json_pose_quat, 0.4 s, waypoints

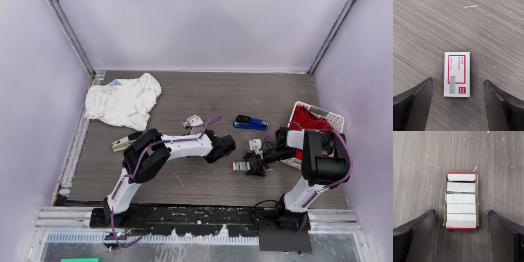R 214 -194 21, -5 86 -51, 100 5 -1, 68. L 303 34 56, 73 46 -51, 53 -85 -1, 61. Camera -166 -1 948, 50 2 -86, 1 -100 -1
{"right": {"position": [0.214, -0.194, 0.021], "rotation": [0.363, -0.598, -0.628, -0.340], "gripper": 0.068}, "left": {"position": [0.303, 0.034, 0.056], "rotation": [0.142, -0.835, -0.238, -0.476], "gripper": 0.061}}

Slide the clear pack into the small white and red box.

{"right": {"position": [0.214, -0.195, 0.021], "rotation": [0.362, -0.598, -0.629, -0.339], "gripper": 0.029}, "left": {"position": [0.301, 0.035, 0.045], "rotation": [0.141, -0.835, -0.237, -0.477], "gripper": 0.062}}
